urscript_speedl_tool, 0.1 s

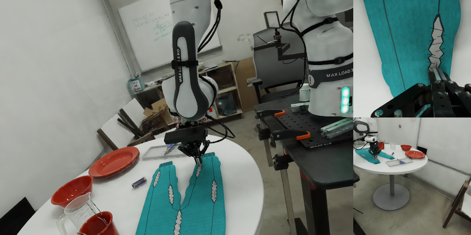R -42 414 694, 0 100 1, -95 0 30, 1. Camera 439, -10 30 95, 95 30 0

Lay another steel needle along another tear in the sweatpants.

speedl(in_tool([0.000, 0.000, 0.000, 0.00, 0.00, 0.00]), a=5)
rq_move(255)
